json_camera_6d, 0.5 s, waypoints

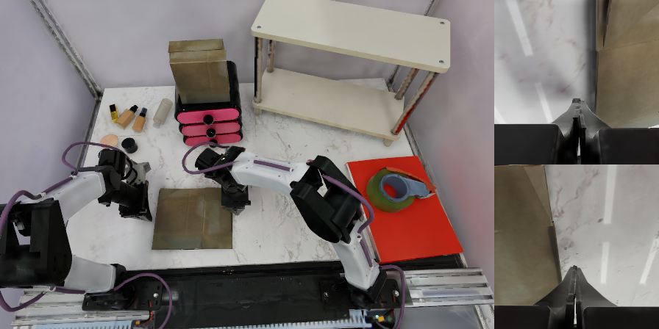R -29 133 885, 5 37 93, 100 -3 -4, 0. L -291 155 887, 29 37 88, 96 -14 -25, 0. Camera 858, -2 -51 -86
{"right": {"position": [-0.029, 0.133, 0.885], "rotation": [-0.012, -0.928, 0.373, 0.999, -0.031, -0.043], "gripper": 0.000}, "left": {"position": [-0.291, 0.155, 0.887], "rotation": [-0.033, -0.920, 0.391, 0.956, -0.143, -0.255], "gripper": 0.000}}

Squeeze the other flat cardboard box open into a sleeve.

{"right": {"position": [-0.028, 0.155, 0.912], "rotation": [-0.023, -0.915, 0.402, 0.997, -0.052, -0.060], "gripper": 0.000}, "left": {"position": [-0.256, 0.152, 0.892], "rotation": [-0.035, -0.919, 0.393, 0.944, -0.159, -0.290], "gripper": 0.000}}
